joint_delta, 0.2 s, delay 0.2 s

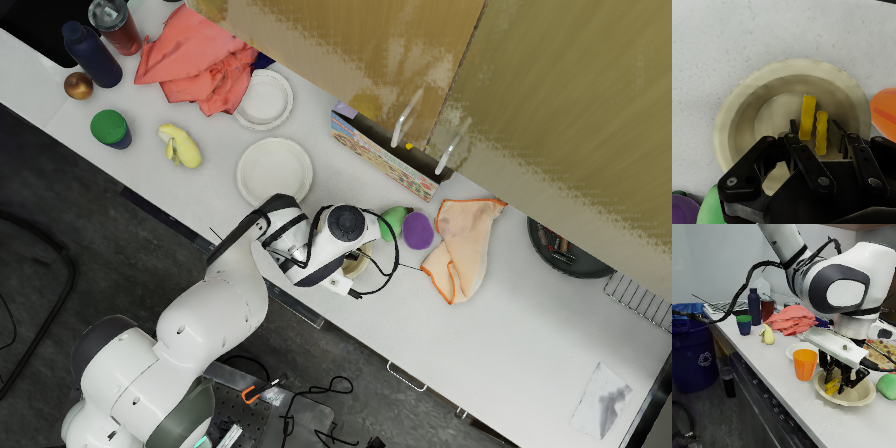R joints -14 16 -7 -125 14 139 -26, 517 -180 18, 1 12 -99, 10 99 12, 42. Camera 295 -286 1460, 19 7 -98, 36 -93 0

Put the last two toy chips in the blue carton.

R515499490492464517533499
